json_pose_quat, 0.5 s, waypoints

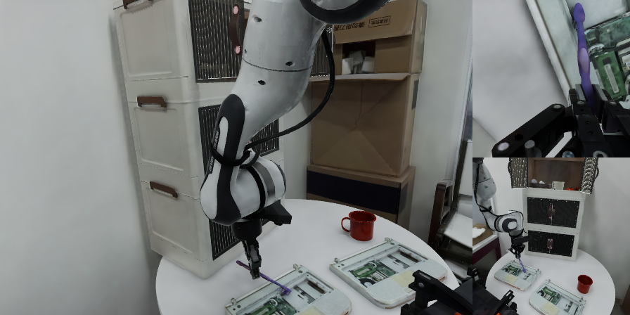R 546 146 97, -4 -9 -100, -93 36 0, 13. Camera 18 501 580, 82 -50 -26, -53 -84 -6
{"arm": {"position": [0.546, 0.146, 0.097], "rotation": [0.041, 0.563, -0.825, 0.027], "gripper": 0.013}}

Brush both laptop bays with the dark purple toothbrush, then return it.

{"arm": {"position": [0.536, 0.142, 0.137], "rotation": [0.042, 0.563, -0.825, 0.024], "gripper": 0.000}}
